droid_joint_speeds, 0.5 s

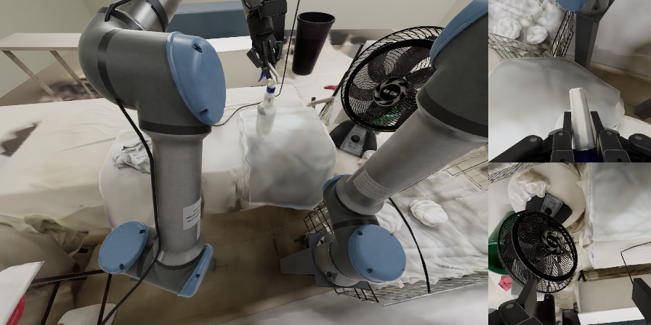R joints 1 -93 28 -23 -62 88, 261 -538 721, 47 3 -88, -3 100 2, 88. L joints -104 -124 -40 -132 65 138, 524 -72 373, -49 -31 -81, -54 84 0, 19. Camera -49 3 660, 57 3 -82, 3 -100 -1

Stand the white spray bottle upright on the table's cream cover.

[0.00, 0.00, 0.00, 0.00, 0.00, 0.00, 0.00, 0.10, 0.27, -0.36, 0.39, -0.19, -0.61, 1.00]
